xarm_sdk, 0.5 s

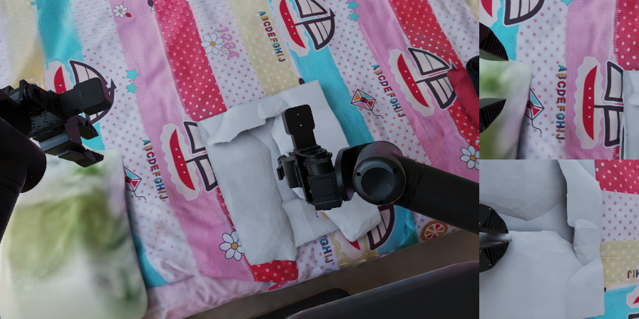R 390 -144 43, 45 -1 -89, -4 -100 -1, 10. L 531 237 118, -1 -21 -98, -100 1 0, 45. Camera 160 54 929, 29 -10 -95, -34 -94 0
right.set_servo_cartesian([389.7, -143.9, 43.3, -179.6, -26.6, -2.4])
right.set_gripper_position(87)
left.set_servo_cartesian([530.8, 236.9, 117.7, 179.9, -12.3, -90.7])
left.set_gripper_position(408)

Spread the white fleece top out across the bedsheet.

right.set_servo_cartesian([385.0, -148.5, 64.3, -179.4, -26.6, -2.4])
right.set_gripper_position(361)
left.set_servo_cartesian([519.6, 180.2, 113.9, 185.4, -20.8, -75.5])
left.set_gripper_position(322)
